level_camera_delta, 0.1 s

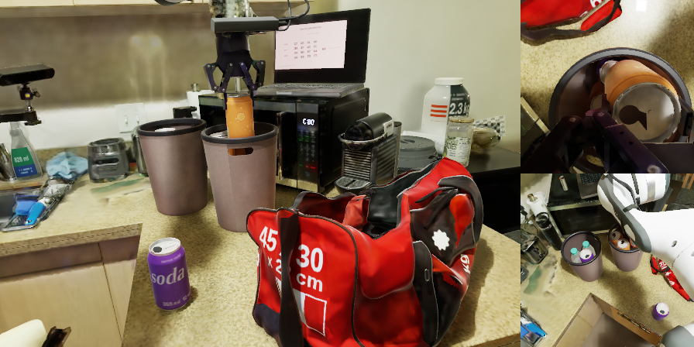R -56 116 810, 3 100 -9, -95 0 -32, 58. Camera 438, -2 33 94, 100 5 0

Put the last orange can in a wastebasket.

R500536500501500500480
